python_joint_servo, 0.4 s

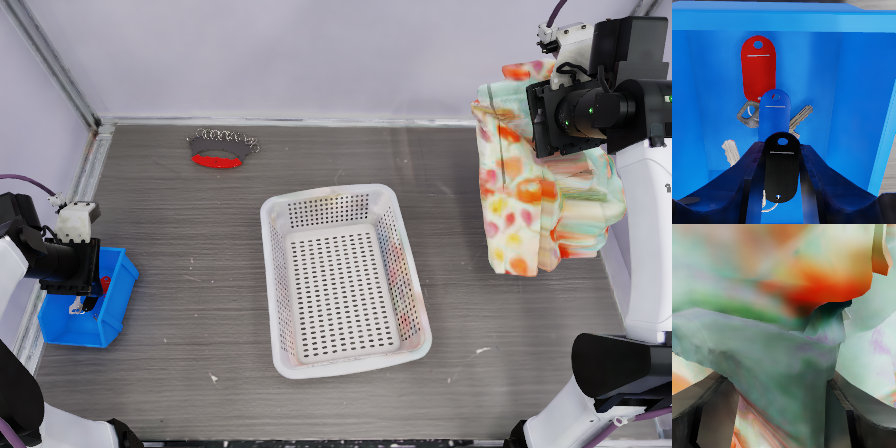R joints -1 104 127 -69 4 -17, 431 -336 328, 68 -8 -73, 15 -96 24, 43. L joints 26 95 62 -42 11 27, 293 432 68, 33 -5 -94, -5 -100 3, 21. Camera -11 -2 841, 49 -1 -87, 0 -100 1
right.servo_j([-0.021, 1.820, 2.213, -1.212, 0.071, -0.290])
right.gripper.move(0.043)
left.servo_j([0.458, 1.650, 1.091, -0.726, 0.183, 0.473])
left.gripper.move(0.021)

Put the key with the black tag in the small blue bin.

right.gripper.move(0.000)
left.servo_j([0.464, 1.690, 0.991, -0.505, 0.212, 0.498])
left.gripper.move(0.014)
